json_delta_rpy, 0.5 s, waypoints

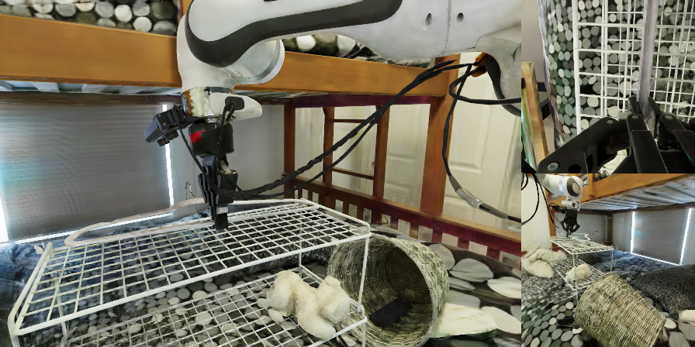R 521 344 409, -23 4 -97, 97 -3 -23, 11. Camera 82 521 593, 84 -50 -21, -51 -86 -1

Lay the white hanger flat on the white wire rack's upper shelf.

{"arm": {"position": {"x": 2.8, "y": -0.2, "z": -1.0}, "rotation": {"roll": -2.0, "pitch": 0.4, "yaw": -1.1}, "grip": 0.00}}
